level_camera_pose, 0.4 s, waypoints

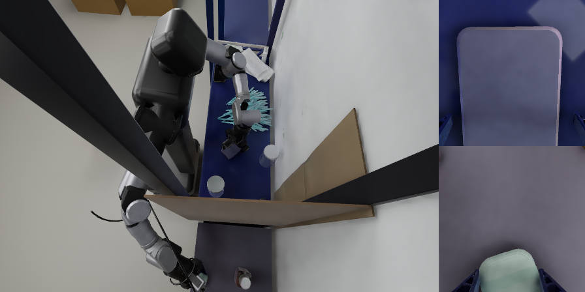R -78 1150 -183, 56 74 -38, -57 0 -82, 49. L 85 1160 487, -20 97 -17, -67 0 74, 100. Camera 1176, 0 92 39, 100 0 0
R481788204556574462443500418049 L521790372480597483433500574100

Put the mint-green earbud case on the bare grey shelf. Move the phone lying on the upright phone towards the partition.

R482791204556574462443501418072 L522790372481597483433500575101
